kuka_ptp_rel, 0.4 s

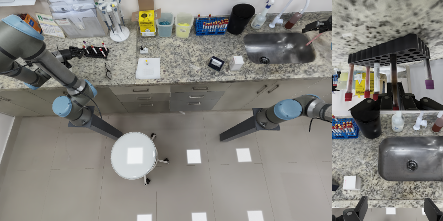R joints -73 -53 -112 -79 84 15, 363 -715 399, 47 2 -88, 2 -100 -1, 87. L joints -39 -101 -144 -34 25 279, 500 681 85, 67 -60 -43, 67 74 0, 10. Camera -309 27 1039, 32 2 -95, 2 -100 -1

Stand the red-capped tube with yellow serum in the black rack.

R: GRIP(87.4)
L: PTP_REL {A1 -0.01, A2 -1.35, A3 -0.24, A4 1.64, A5 0.00, A6 -0.02}
L: GRIP(0.2)
